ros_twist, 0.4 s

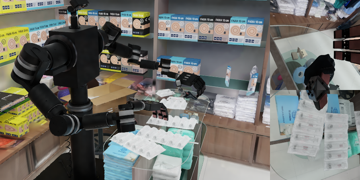R 508 -174 121, -64 55 -53, 76 40 -51, 117, tips -37 84 168, 68 208 225, 68 236 200, 64 257 170. L 662 617 30, 23 -72 -66, -94 -34 4, 65, tips -23 -98 158, -17 -162 173, -24 -186 151, -25 -204 122. Camera 995 -1610 873, -32 88 -34, 94 35 0

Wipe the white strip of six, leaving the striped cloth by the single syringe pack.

right_twist: {linear: {x: 0.000, y: 0.000, z: 0.000}, angular: {x: 0.00, y: 0.00, z: 0.00}}
right_gripper: {position: 0.117}
right_thumb: {thumb_x: 0.000, thumb_y: 0.000, thumb_z: 0.000}
right_index: {index_x: 0.000, index_y: 0.000, index_z: 0.000}
right_middle: {middle_x: 0.000, middle_y: 0.000, middle_z: 0.000}
right_ring: {ring_x: 0.000, ring_y: 0.000, ring_z: 0.000}
left_twist: {linear: {x: -0.018, y: -0.002, z: 0.085}, angular: {x: 0.00, y: 0.00, z: 0.00}}
left_gripper: {position: 0.065}
left_thumb: {thumb_x: 0.000, thumb_y: 0.000, thumb_z: 0.000}
left_index: {index_x: 0.000, index_y: 0.000, index_z: 0.000}
left_middle: {middle_x: 0.000, middle_y: 0.000, middle_z: 0.000}
left_ring: {ring_x: 0.000, ring_y: 0.000, ring_z: 0.000}
